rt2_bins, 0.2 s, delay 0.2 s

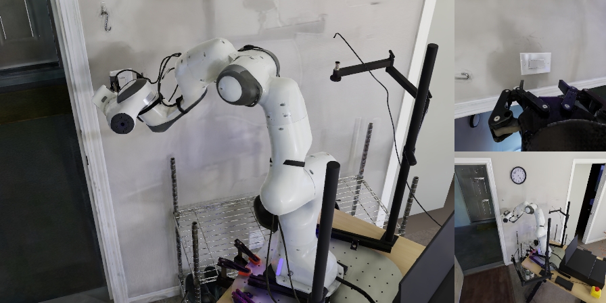R 772 -74 356, 74 -62 -26, -19 18 -96, 87. Camera -508 1083 1397, 45 -65 -61, -82 -57 0

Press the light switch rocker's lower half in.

0 128 128 128 128 128 128 0
